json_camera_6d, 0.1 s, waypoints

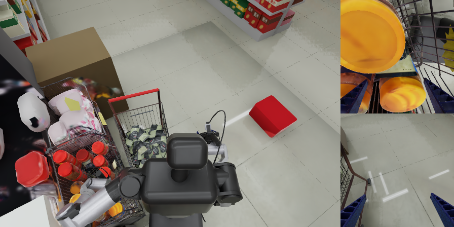R 260 133 1404, -11 -37 92, 99 -12 6, 103. L -382 585 1237, 9 64 76, 98 -17 3, 91. Camera 1485, 0 -51 -86
{"right": {"position": [0.260, 0.133, 1.404], "rotation": [-0.091, -0.920, -0.381, 0.990, -0.125, 0.065], "gripper": 0.103}, "left": {"position": [-0.382, 0.585, 1.237], "rotation": [-0.152, -0.749, 0.645, 0.984, -0.173, 0.030], "gripper": 0.091}}

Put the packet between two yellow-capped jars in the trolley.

{"right": {"position": [0.260, 0.133, 1.404], "rotation": [-0.091, -0.920, -0.381, 0.990, -0.125, 0.065], "gripper": 0.103}, "left": {"position": [-0.380, 0.604, 1.262], "rotation": [-0.177, -0.748, 0.640, 0.981, -0.187, 0.052], "gripper": 0.092}}
